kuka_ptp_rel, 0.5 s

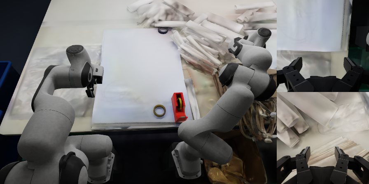R joints -40 40 2 -81 -3 143 -61, 635 -785 191, 28 -24 -93, -36 -92 13, 52. L joints 0 -40 -1 -153 0 113 45, 334 278 301, 0 2 -100, -100 2 0, 85. Camera -148 31 1096, 49 -2 -87, -5 -100 -1

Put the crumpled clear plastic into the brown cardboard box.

R: PTP_REL {A1 0.02, A2 2.31, A3 -0.01, A4 2.12, A5 -0.08, A6 0.18, A7 -0.02}
R: GRIP(52.2)
